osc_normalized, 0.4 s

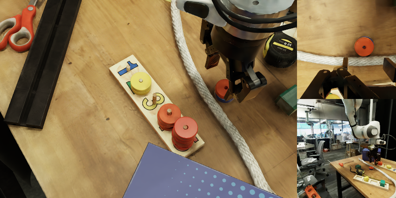R 615 -2 56, -2 -2 -100, 29 96 -2, 57. Camera 911 149 571, -31 -35 -88, -75 66 0

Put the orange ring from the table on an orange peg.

[-0.014, 0.005, -0.038, 0.012, 0.003, -0.019, -0.40]
